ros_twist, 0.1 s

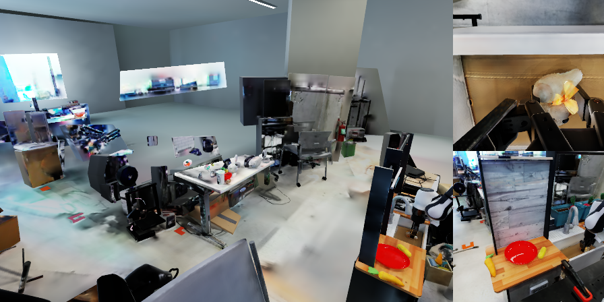R 553 -262 -67, 1 -1 -100, -5 100 -1, 40. Camera 553 1550 992, 65 -69 -33, -73 -69 0

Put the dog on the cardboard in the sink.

twist: {linear: {x: 0.000, y: 0.000, z: 0.000}, angular: {x: 0.00, y: 0.00, z: 0.00}}
gripper: {position: 0.000}
